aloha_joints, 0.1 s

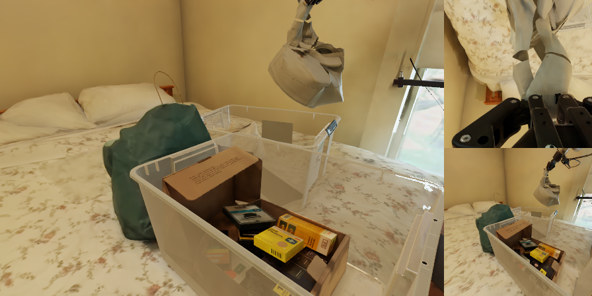R joints 0 6 -13 -82 15 127 -20, 726 -116 555, 65 4 -76, -5 100 1, 14. Camera 181 766 445, 68 -60 -41, -66 -75 0
[-0.004, 0.100, -0.220, -1.433, 0.270, 2.216, -0.341, 0.16]

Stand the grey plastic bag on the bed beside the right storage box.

[-0.004, 0.101, -0.224, -1.411, 0.246, 2.197, -0.310, 0.00]
